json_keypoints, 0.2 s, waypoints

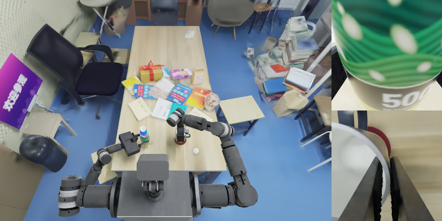R 435 -155 118, -2 -9 -100, -100 6 1, 6. L 424 103 120, 48 -82 -31, -86 -51 0, 67. Camera -157 -41 1295, 57 -1 -82, -1 -100 0
{"right": {"points": [437.8, -144.1, 237.2, 448.3, -155.4, 117.5, 422.6, -154.0, 117.9]}, "left": {"points": [366.4, 201.6, 157.6, 387.1, 81.3, 120.5, 461.9, 125.5, 120.5]}}

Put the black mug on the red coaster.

{"right": {"points": [438.4, -144.3, 237.4, 446.5, -155.2, 117.8, 426.5, -154.0, 118.0]}, "left": {"points": [365.5, 202.8, 155.2, 403.9, 93.1, 117.6, 443.2, 116.4, 117.6]}}
